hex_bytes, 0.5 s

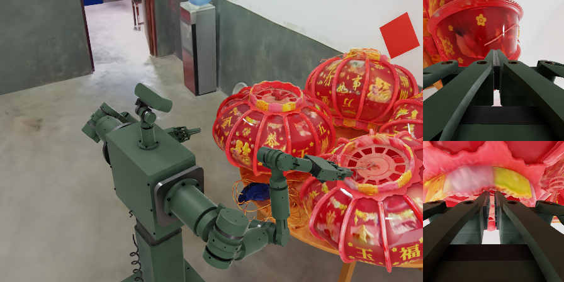R 499 908 1122, 78 46 42, -47 0 88, 7. L -73 1129 1749, 91 -37 -17, -38 -92 -4, 0. Base. Head 0 34. Camera 1298, 0 56 83, 100 0 0

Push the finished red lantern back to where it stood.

8077FA8338189C2805EDB800800800800800800FFF800800800800800
